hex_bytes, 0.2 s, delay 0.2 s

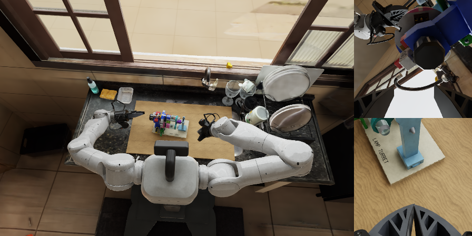R 147 1085 481, -42 85 33, 63 1 78, 0. L -201 1067 597, 99 -16 6, 9 79 61, 53. Camera 1209, 1 88 47, 100 -1 0

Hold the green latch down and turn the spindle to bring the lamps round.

done
